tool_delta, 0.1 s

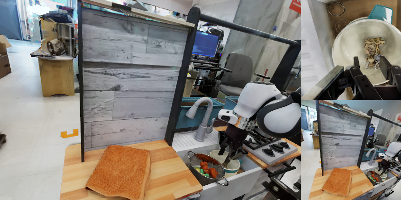R 394 422 499, -2 100 2, 25 3 -97, 39. Camera 514, 6 38 92, 99 -15 0

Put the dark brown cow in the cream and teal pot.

R522509444497501503500
